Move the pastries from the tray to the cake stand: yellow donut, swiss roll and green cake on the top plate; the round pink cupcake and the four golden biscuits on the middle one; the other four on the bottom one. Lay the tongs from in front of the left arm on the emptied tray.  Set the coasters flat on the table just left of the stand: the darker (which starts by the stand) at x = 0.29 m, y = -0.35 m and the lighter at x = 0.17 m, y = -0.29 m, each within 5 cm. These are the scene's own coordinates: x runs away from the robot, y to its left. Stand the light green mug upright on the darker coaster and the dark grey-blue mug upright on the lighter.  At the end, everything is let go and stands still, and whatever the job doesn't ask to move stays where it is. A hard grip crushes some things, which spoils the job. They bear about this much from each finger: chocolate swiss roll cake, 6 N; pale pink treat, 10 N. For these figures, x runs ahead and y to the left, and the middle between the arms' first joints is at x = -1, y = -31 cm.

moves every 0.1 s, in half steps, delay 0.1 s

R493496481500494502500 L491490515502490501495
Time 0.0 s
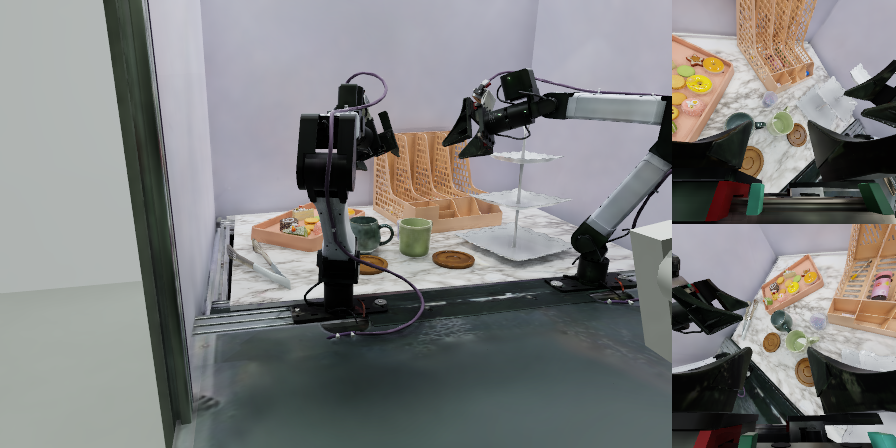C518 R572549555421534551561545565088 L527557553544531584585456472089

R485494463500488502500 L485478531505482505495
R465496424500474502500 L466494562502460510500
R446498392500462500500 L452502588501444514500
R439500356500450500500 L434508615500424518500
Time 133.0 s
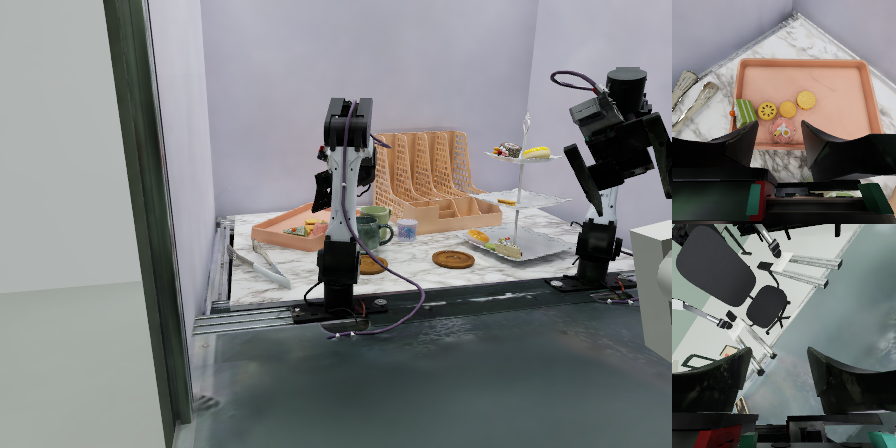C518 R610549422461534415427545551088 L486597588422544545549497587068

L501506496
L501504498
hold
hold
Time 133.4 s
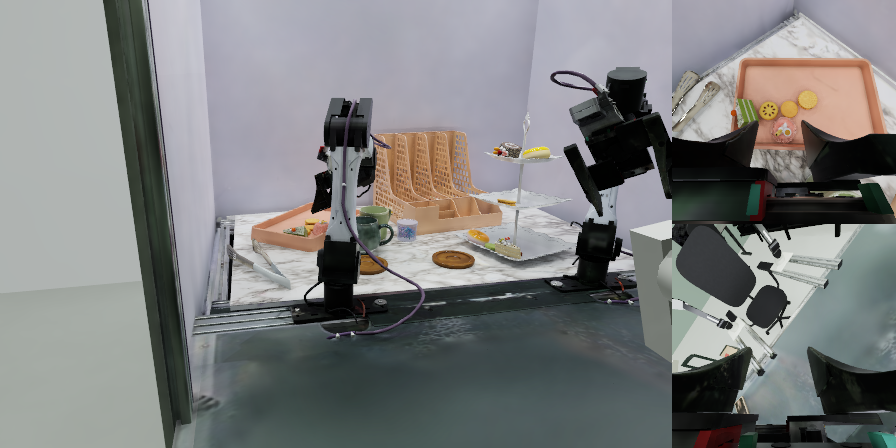C518 R610549422461534415427545551088 L485598587422544544549498587068

hold
hold
L506500515500502492506
L509500527500502484506
L507536521493502481505
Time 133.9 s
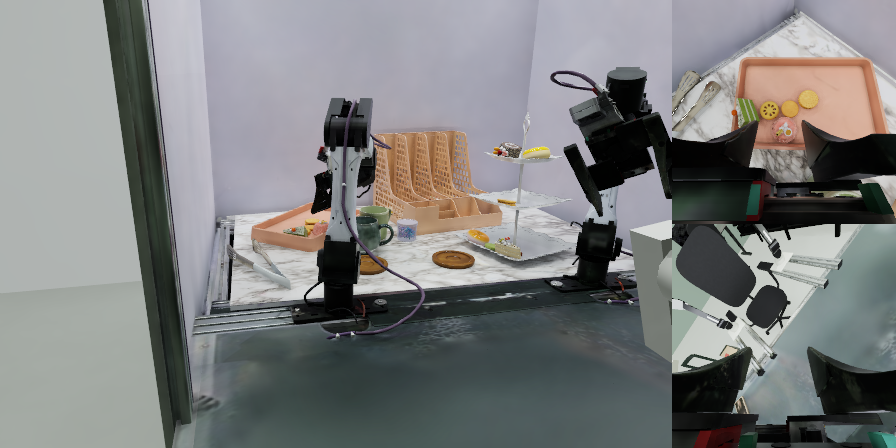C518 R610549422461534415427545551088 L485599587422545543548500588071

L510566516491504480500
L510576508494504485500
L512574507497504488500
L513554509502504491500
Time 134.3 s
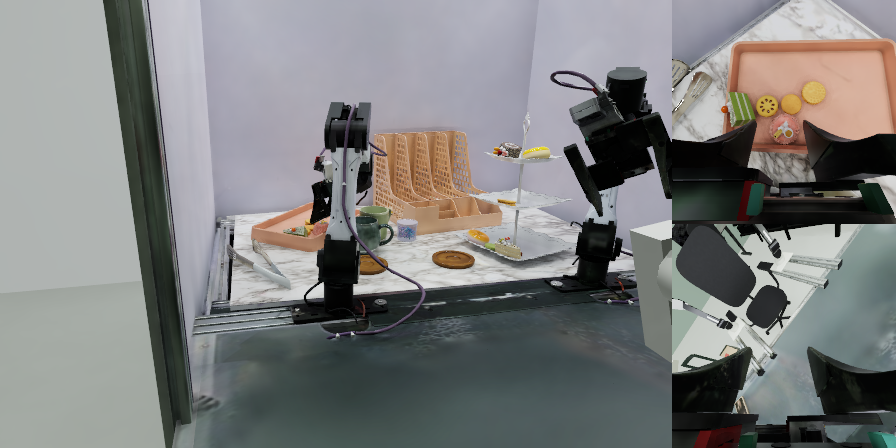C518 R610549422461534415427545551088 L485608587424552540548503588074

L513532517508504492500
L511510520510502491500
L511500520511502493500
L511498518509502494500
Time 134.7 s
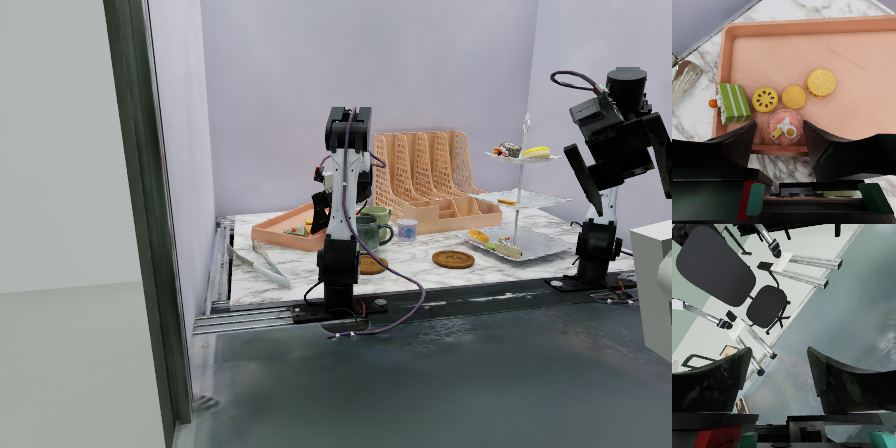C518 R610549422461534415427545551088 L485614586425553539548504588074

L508498516507502494500
L510498514507502494500
L510498514507502494500
L508496515507502494500
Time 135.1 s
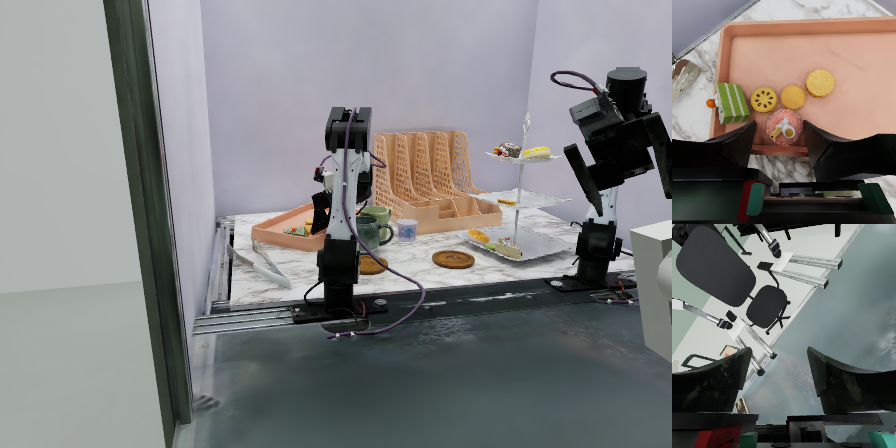C518 R610549422461534415427545551088 L485614587425553540548502588074

L507496511505502497500
L504496507
L503496505
L500498502
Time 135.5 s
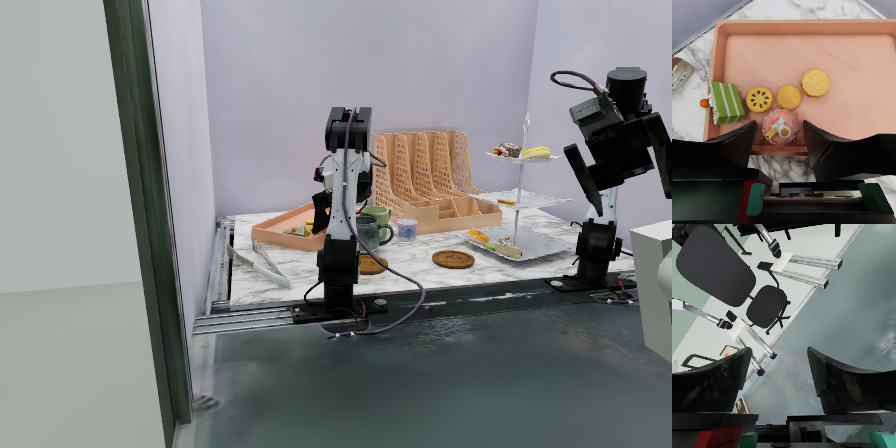C518 R610549422461534415427545551088 L486614588426553541549499587074

hold
hold
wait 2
L500498500498500500461
L500498500500500500461
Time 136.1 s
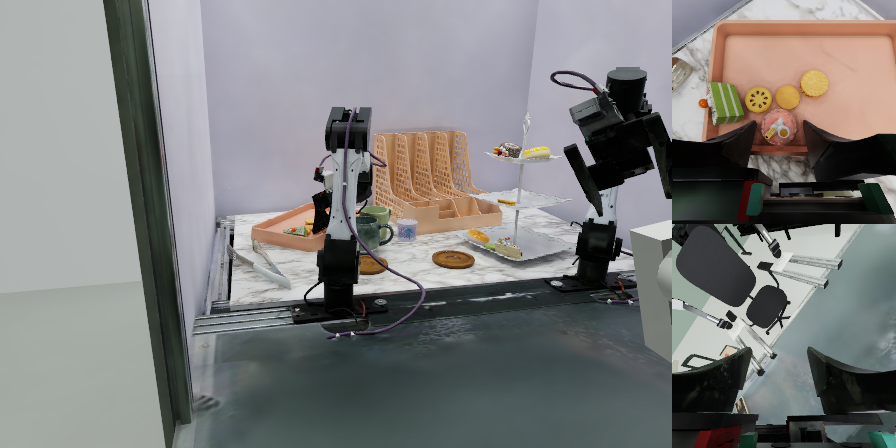C518 R610549422461534415427545551088 L486614588427553542549499587069

L500498500500500500472
L500498500500500500485
L500498500500500500486
L500498500500500500486
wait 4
L502434510512500499490
L503370522524500496490
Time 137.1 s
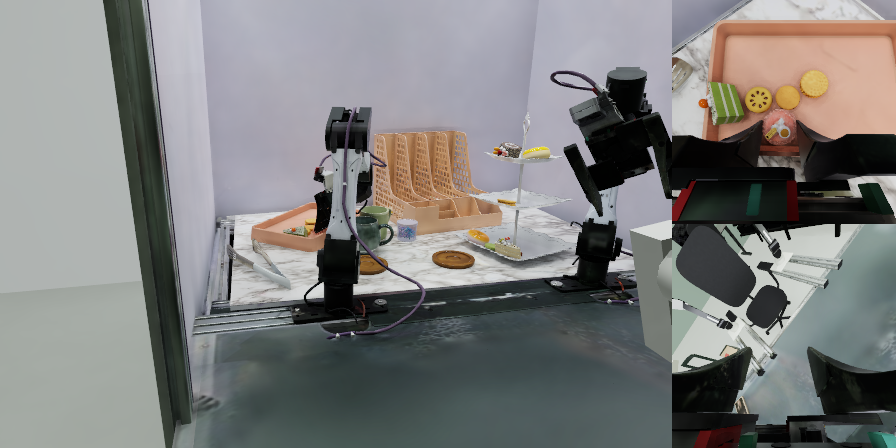C518 R610549422461534415427545551088 L486614588427553542549499587051

L507340511522502497490
L510322500520504497490
L535350467510516500490
L560394442499528502490
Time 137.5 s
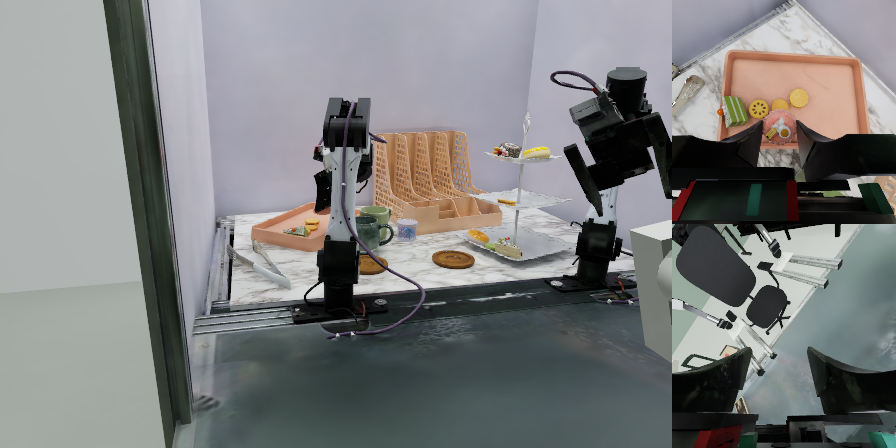C518 R610549422461534415427545551088 L487595591428550547549489587051

L602426421491544506490
L636442410489558507490
L657460403489564507490
L660468405494564508490
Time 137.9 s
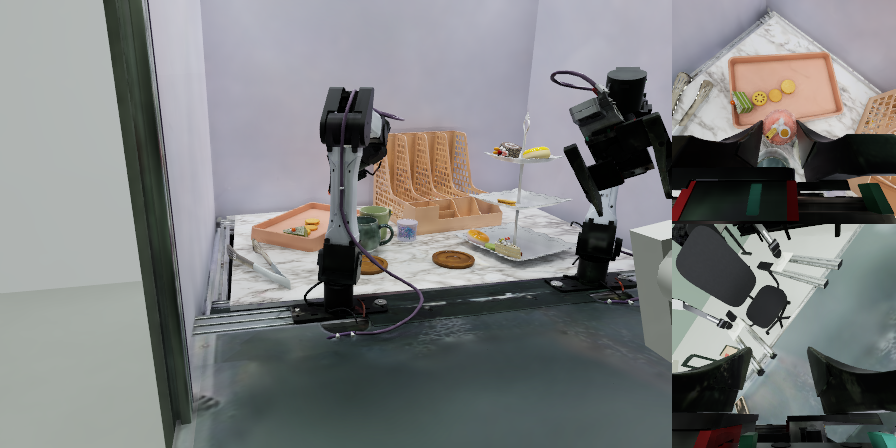C518 R610549422461534415427545551088 L501581581438549561565488575051

L660478405494562508490
L658486405494560508490
L664482412496558507490
L665476416500558506490
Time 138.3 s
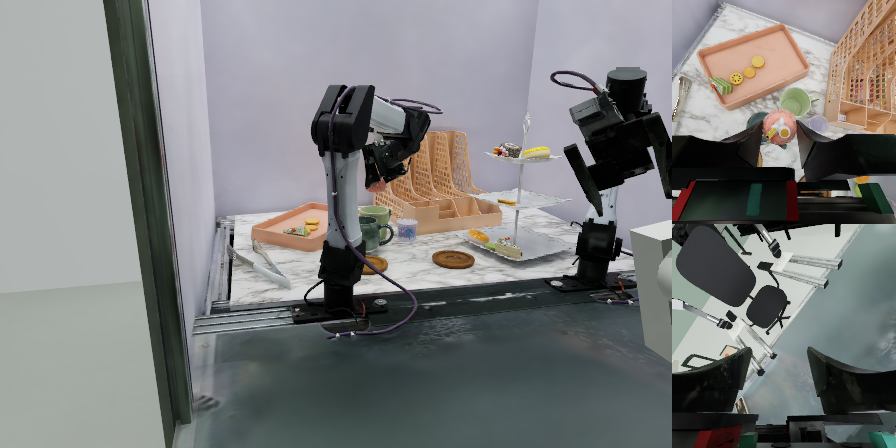C518 R610549422461534415427545551088 L525576569458548577584489553051

L665478416500558508490
L662472414502556510490
L660460415504556507490
L661456417506554507490
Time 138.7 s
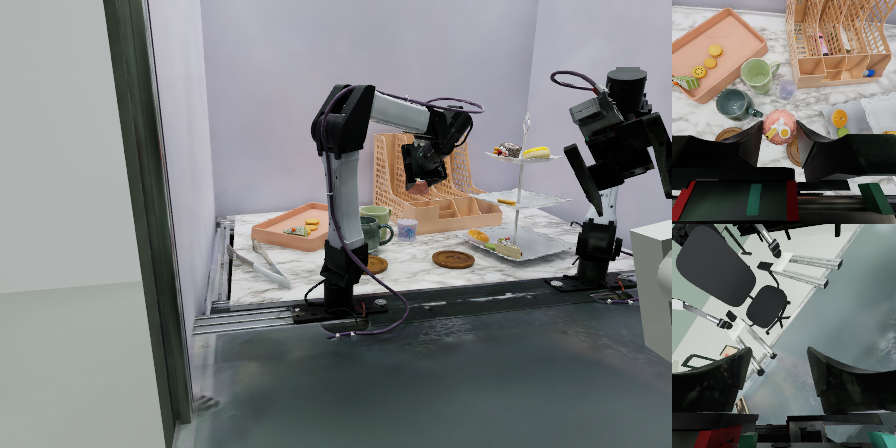C518 R610549422461534415427545551088 L555573554487549586598492519051

L659460417506554507490
L660462415506556507490
L656462416508556506490
L658458415507556504490
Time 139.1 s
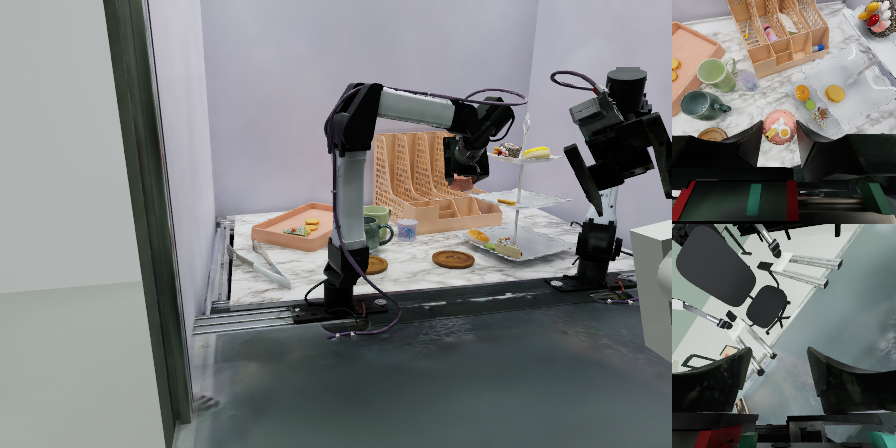C518 R610549422461534415427545551088 L580568540511547588599494490051

L648462434507552502490
L642464450506548500490
L620478495506536499490
L605488532506528499490
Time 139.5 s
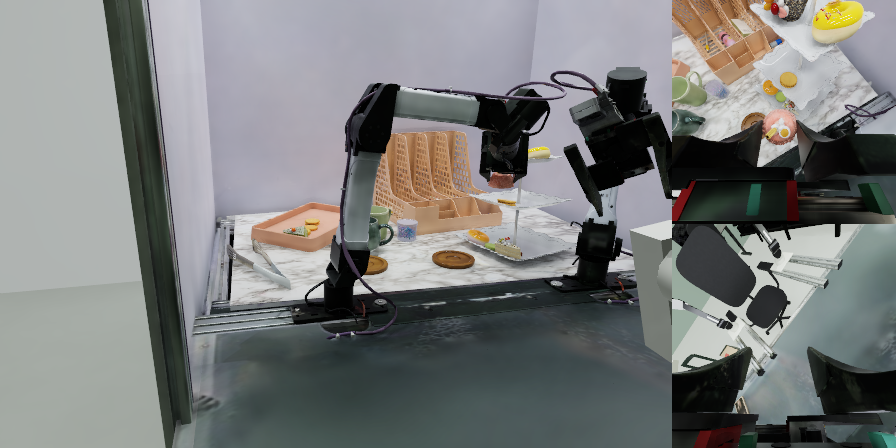C518 R610549422461534415427545551088 L600564531531546583594497467051

L587498561505520497490
L573504579505512495490
L550526576503508497490
L539544558502508500490
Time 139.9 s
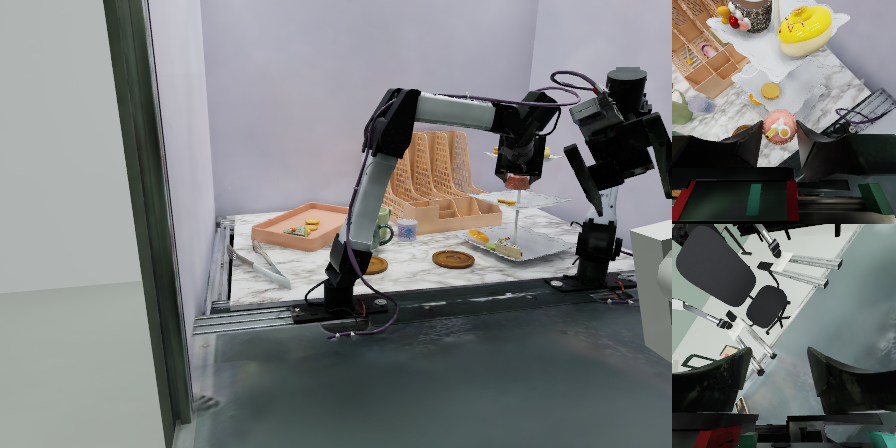C518 R610549422461534415427545551088 L611567539536547581592499460051

L534546537502508500490
L533544525503508497490
L526540520503506497490
L519538518503506497490
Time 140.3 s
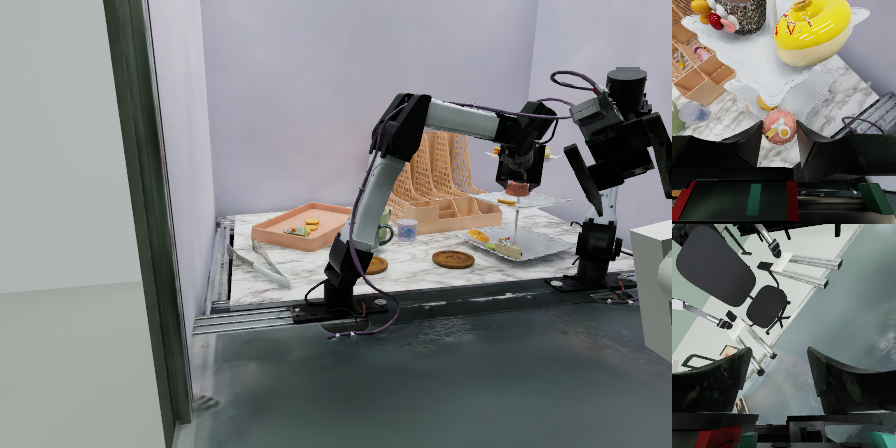C518 R610549422461534415427545551088 L615574545537547580591500459051

L516526515
L513514511
L512508507
L510508506
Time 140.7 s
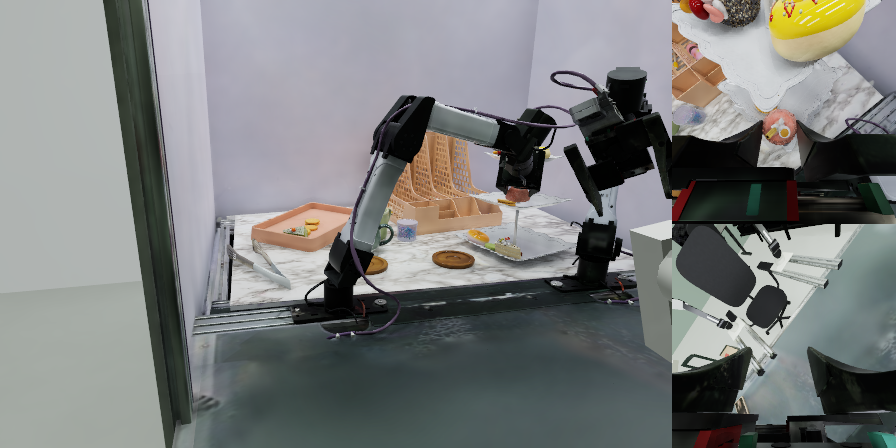C518 R610549422461534415427545551088 L616577546537547580591499458051

L507510504
L507510504
L505510505
L505506503
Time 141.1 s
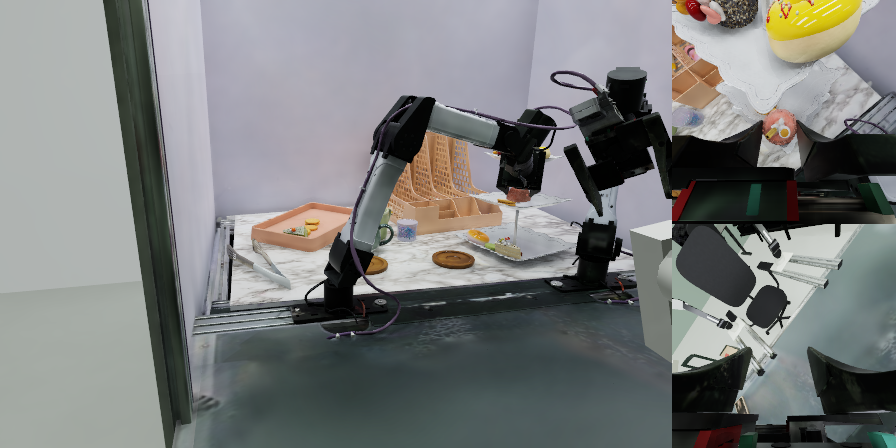C518 R610549422461534415427545551088 L616577546539546580590499457051

L502504501
hold
hold
hold
